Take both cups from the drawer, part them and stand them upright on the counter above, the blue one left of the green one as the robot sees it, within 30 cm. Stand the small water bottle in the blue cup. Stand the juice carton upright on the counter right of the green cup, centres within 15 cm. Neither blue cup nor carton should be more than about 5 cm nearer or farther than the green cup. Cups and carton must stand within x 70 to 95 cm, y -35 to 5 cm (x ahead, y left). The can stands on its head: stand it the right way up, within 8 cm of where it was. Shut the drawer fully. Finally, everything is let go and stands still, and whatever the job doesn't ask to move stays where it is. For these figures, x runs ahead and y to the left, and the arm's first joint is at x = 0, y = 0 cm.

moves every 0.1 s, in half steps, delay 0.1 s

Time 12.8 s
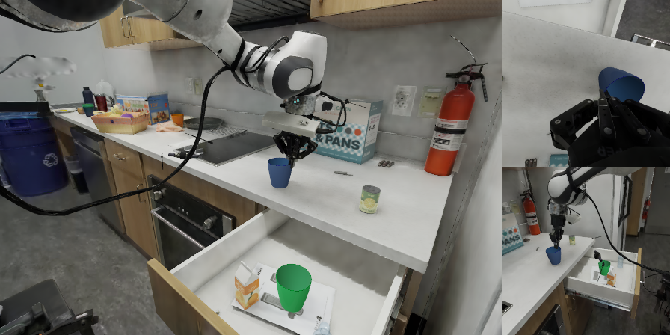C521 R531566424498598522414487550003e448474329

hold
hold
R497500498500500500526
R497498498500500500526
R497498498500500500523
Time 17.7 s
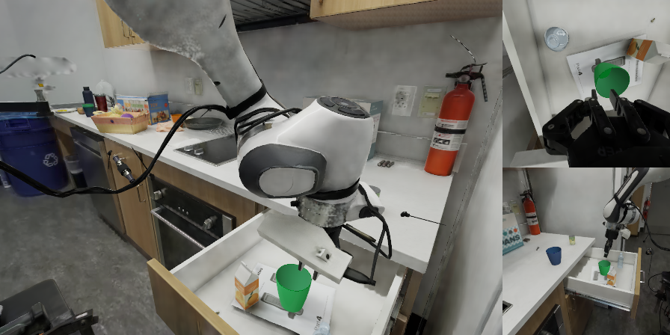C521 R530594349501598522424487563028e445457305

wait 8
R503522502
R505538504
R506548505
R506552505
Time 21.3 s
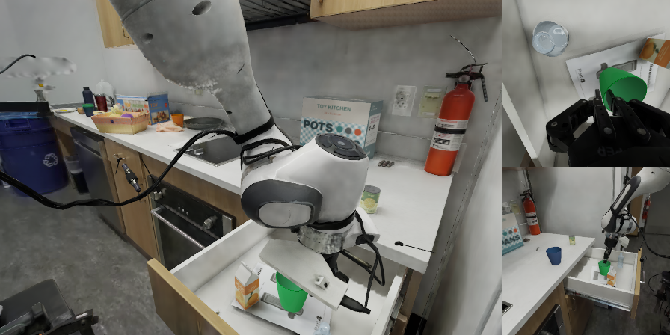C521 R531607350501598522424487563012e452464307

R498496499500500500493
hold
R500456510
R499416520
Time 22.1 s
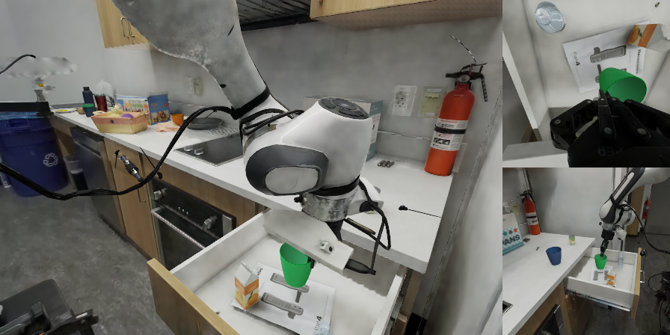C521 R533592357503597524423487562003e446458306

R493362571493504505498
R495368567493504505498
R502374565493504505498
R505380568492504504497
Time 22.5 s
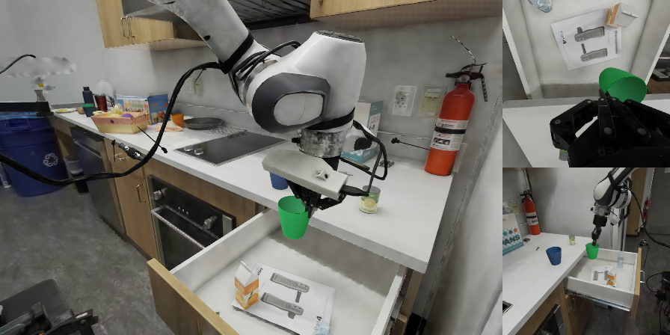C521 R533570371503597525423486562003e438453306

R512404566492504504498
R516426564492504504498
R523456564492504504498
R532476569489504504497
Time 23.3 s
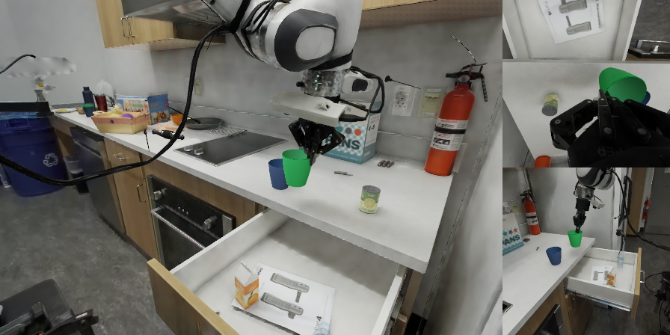C521 R538551393502597526422485561003e440457312

R542532556490504503498
R538536548490504503498
R535538540490504503498
R530538536492504501498
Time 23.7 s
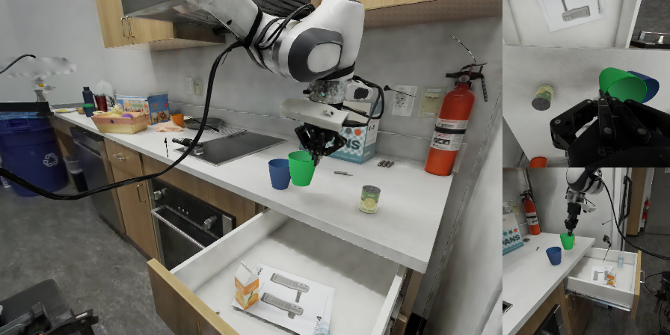C521 R543556403501597525423485562003e446465319

R522530527492504501498
R515532520492504501498
R510530513492504501498
R508530509492504501498
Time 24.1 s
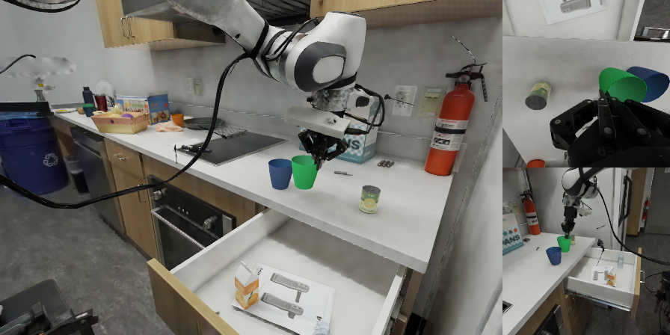C521 R546560406501597525423485562003e450470322

R507528508492504501498
R505526507492504501498
R505524507493504499498
R505524507493504499498
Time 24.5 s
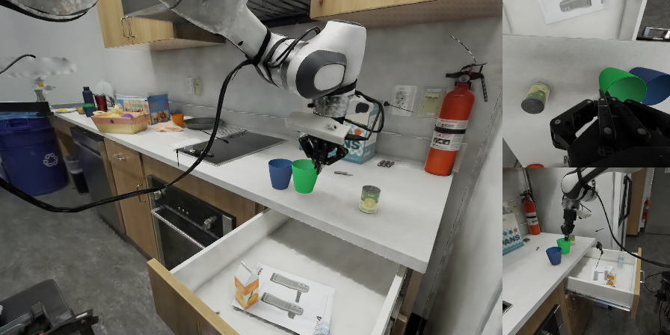C521 R546564407500597525423485561003e451472323

R507524508493504499498
R507518508494504498498
R508514506494506498498
R508510506494506498498
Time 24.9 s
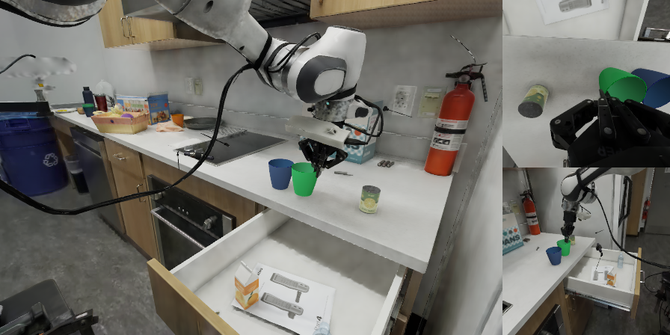C521 R546566407500597524423484562003e452473324

R506506505494504498498
R506506505494504498498
R506506505494504498498
R505508504494504498498
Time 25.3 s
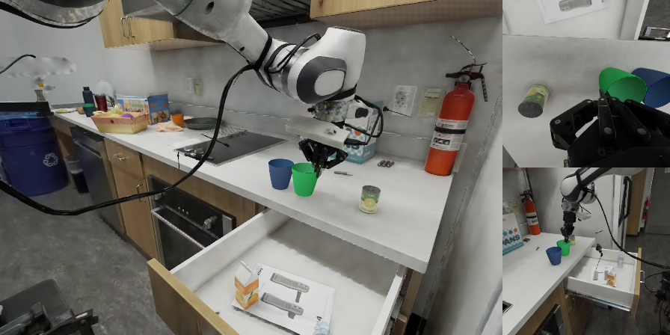C521 R547566408500597524423485562003e452473324

R503506502
R503504500
R502500497
R502498494
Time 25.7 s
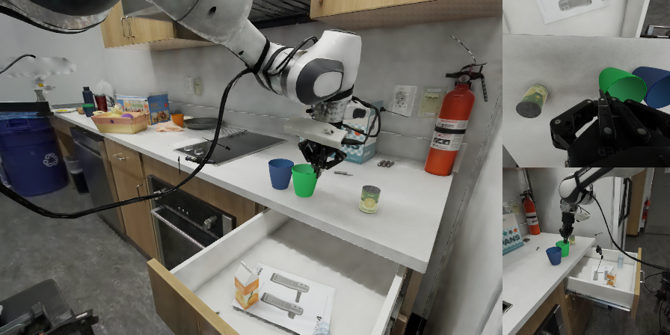C521 R547567409501597522424487563003e452474325

R499498494
R498498496
R495498496
R494498498
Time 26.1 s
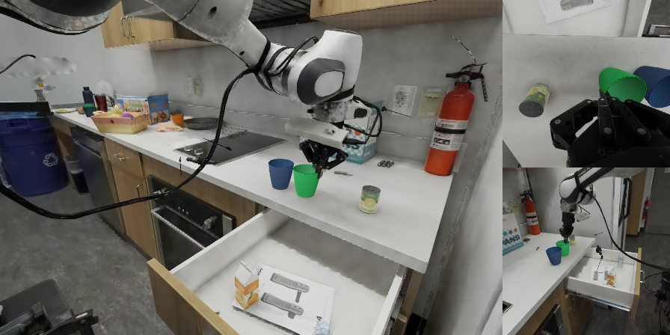C521 R548567408502598522424487564003e452475325

R494498498
R496498499
R497498498
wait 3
R498498499500500500540
R498498499500500500540
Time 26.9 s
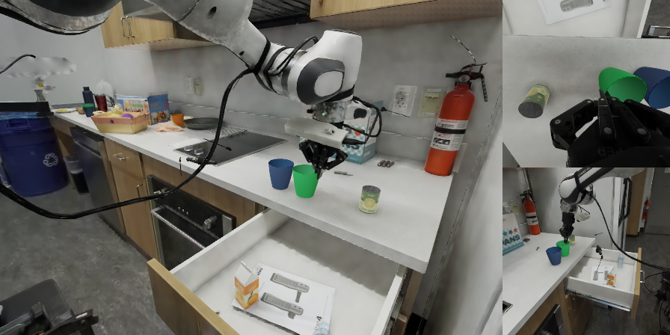C521 R547567408501598521424487564004e452475325

R498498499500500500537
R498498499500500500528
R495458493500500500519
R493418487500500500510
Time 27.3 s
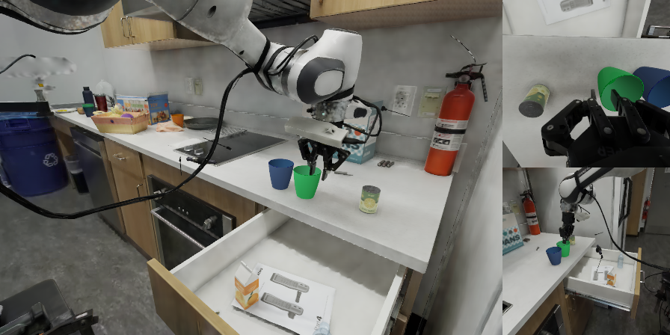C521 R547566408501598522424487564036e452474325

R487412462
R484424436
R479464414498500499500
R473500402
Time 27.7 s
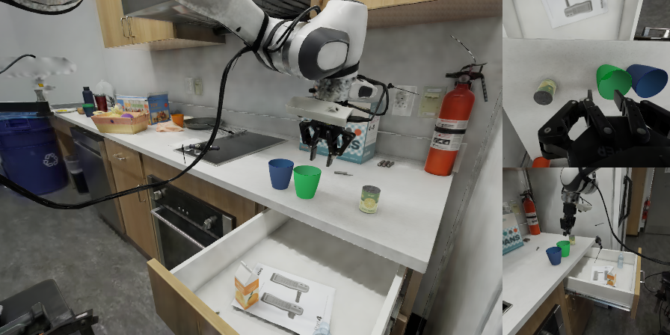C521 R547553402502598521425488564043e448468321

R471522395498498499500
R471530398
R470530400501498496500
R469526401
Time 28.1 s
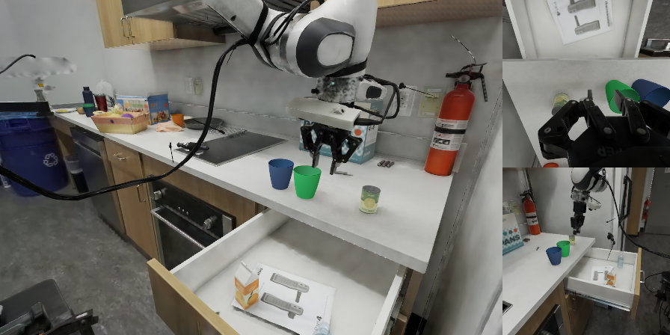C521 R545556389501598519425489565043e445462316

R469526404502498494500
R470526405502498494500
R471530408502498494500
R471532408502498494500
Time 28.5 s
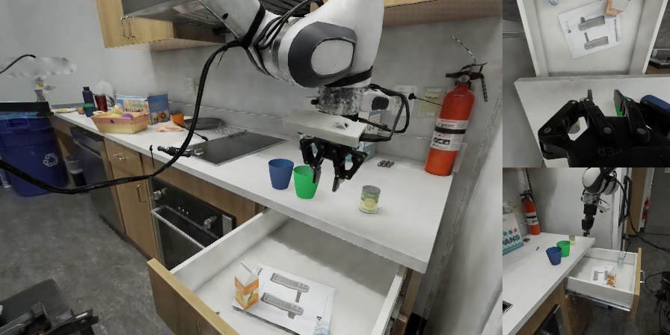C521 R542559375502598517425490565043e441456310

R472536409503498492500
R474536410503498492500
R474540413503498492500
R473540415503498492500
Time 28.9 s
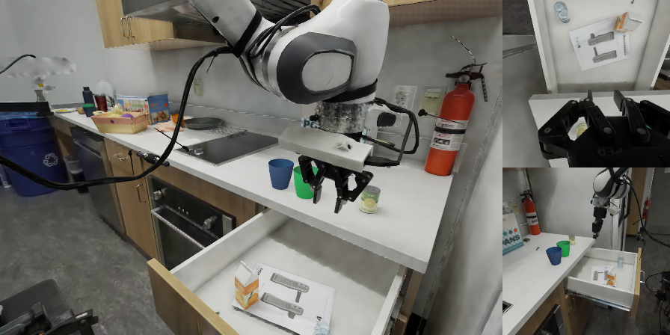C521 R539565361504599516425492566043e437453305

R475542416502498491500
R476544417502498491500
R478544419502498491500
R478544419502498491500
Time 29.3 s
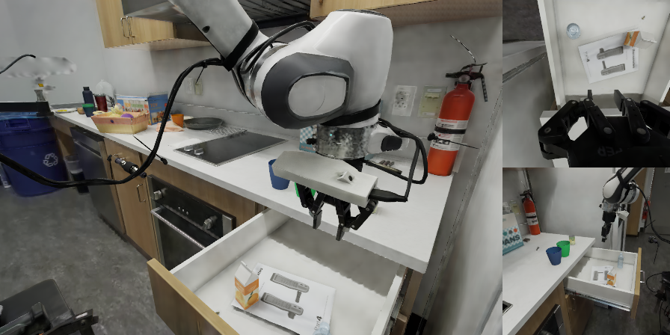C521 R536572346506599514425495566043e435451302

R478544419502498491500
R478544419502498491500
R480540423502498491500
R482534432502498491500
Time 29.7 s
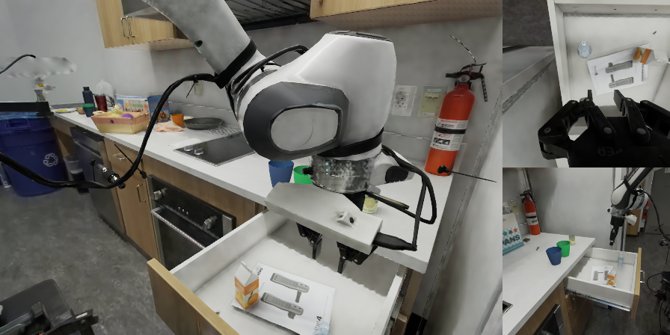C521 R534578335507599513425496566043e435450299

R486528443502498491500
R490518464502498494500
R492514471502498494500
R494510475502498494500
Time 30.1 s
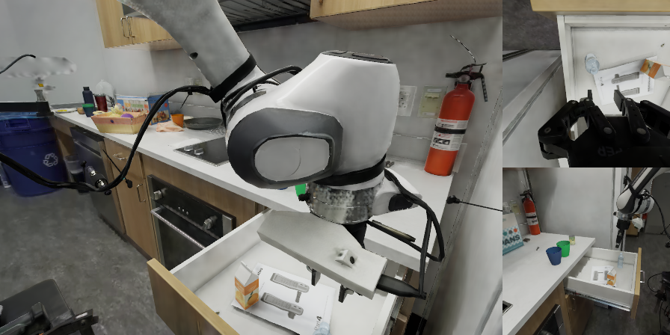C521 R532583327508599512425498566043e435450298

R497510475503500492500
R496510476503500492500
R496510476501498493500
R496510479501498493500
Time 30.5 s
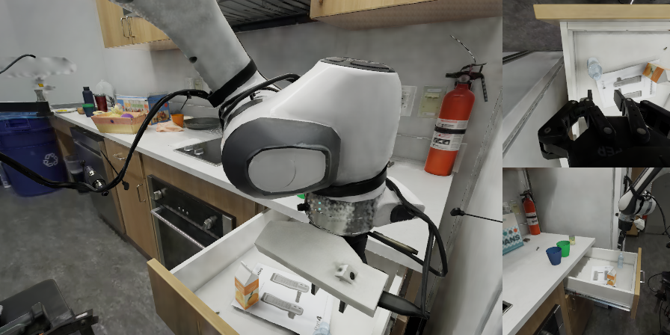C521 R531585324508599512425498566043e435450297

R496508479501498493500
R497508478502498494500
R499506482502498494500
R500504487502498494500
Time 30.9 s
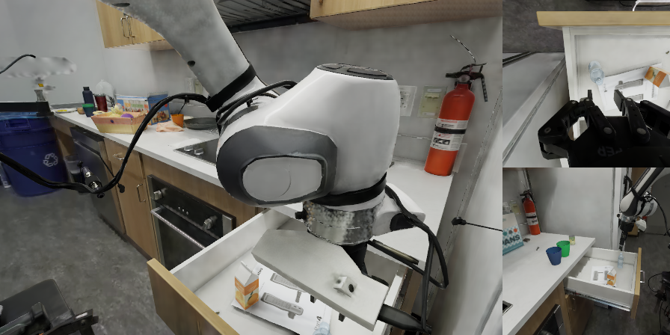C521 R531586322508599512425498566043e435450297

R501502493502498494500
R501500496502498494500
R501500496502498494500
R502500497502498494500
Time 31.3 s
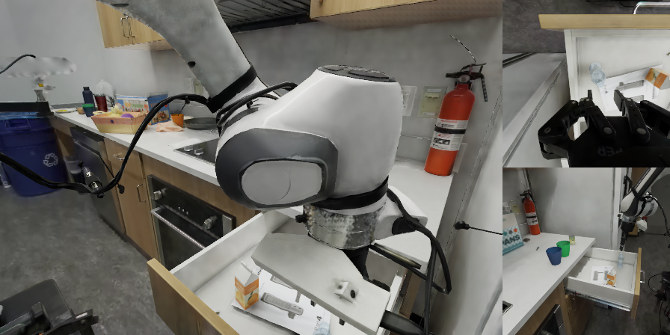C521 R531586321509599512425499566043e435449296

hold
hold
hold
R498498503
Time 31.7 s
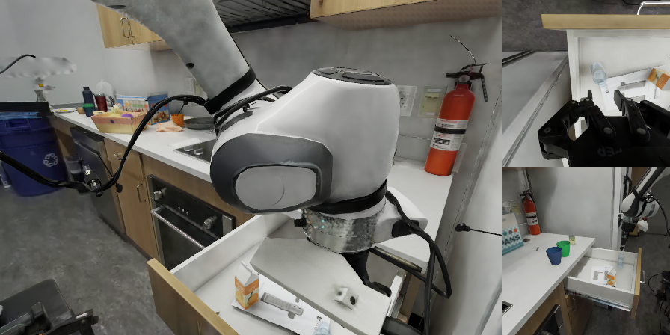C521 R531586320511599513425500566043e435449296

hold
hold
hold
hold
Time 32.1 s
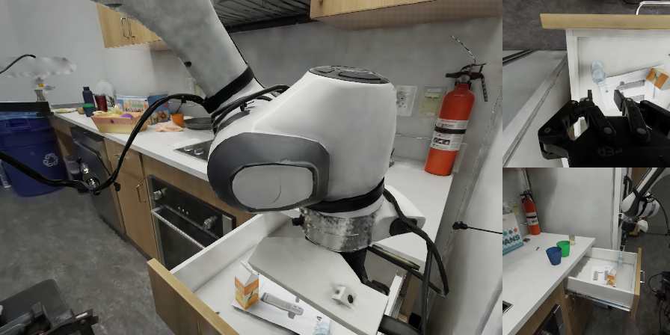C521 R530586320511599513424500566043e435449296

hold
R499520502
R498536503
R496544505
R500548503
R504548501
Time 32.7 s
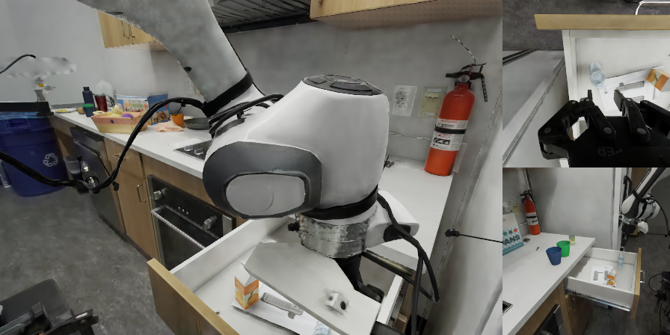C521 R529589321511598514425499566043e436450296

R507542501
R508538499
R508534499
R510532500
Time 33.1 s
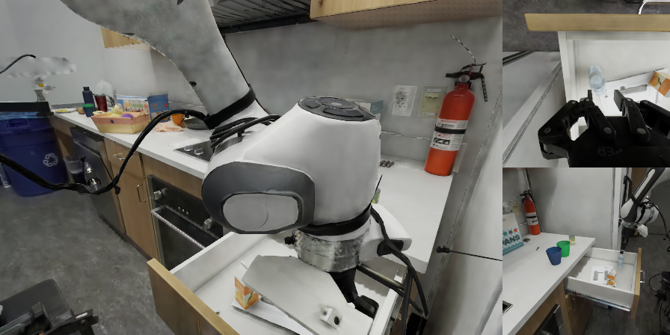C521 R529593321511598513425499566043e438451298

R510530500
R512526502
R510522503
R512516502
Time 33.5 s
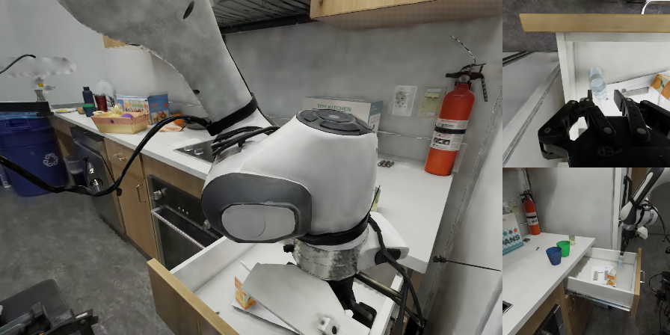C521 R528596321511599513425499566043e440452298

R513514503
R513512503
R513512503
R513510503
